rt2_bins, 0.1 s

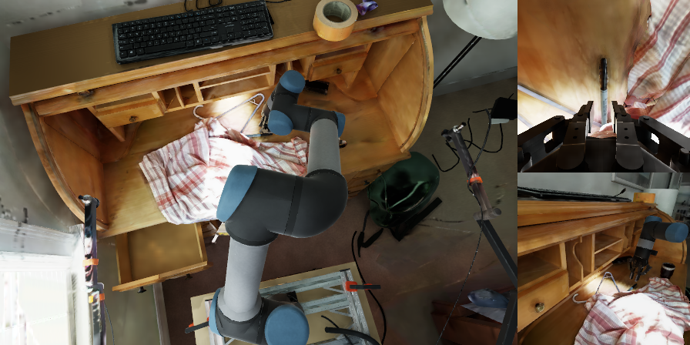R 673 -123 246, 5 31 -95, -98 18 1, 21. Camera 153 36 1260, 32 -9 -94, -26 -96 0

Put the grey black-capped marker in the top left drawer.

0 128 130 124 128 128 128 191
